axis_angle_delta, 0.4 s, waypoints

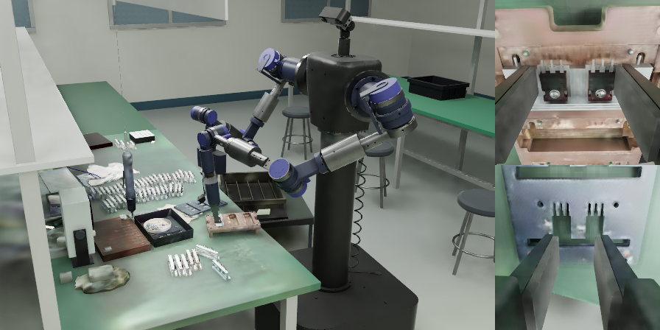R 398 -249 72, 1 0 -100, 38 -92 0, 20. L 456 -1 60, -11 2 -99, -18 -98 0, 46. Camera 936 1678 903, -32 -88 -34, -94 34 0

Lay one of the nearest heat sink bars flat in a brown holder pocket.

right position: 0.0 0.0 0.0; rotation: 0.30 -0.85 -0.43 0.1; gripper: 1.9
left position: 0.2 0.0 -0.3; rotation: 0.02 1.00 0.04 1.7; gripper: 2.7
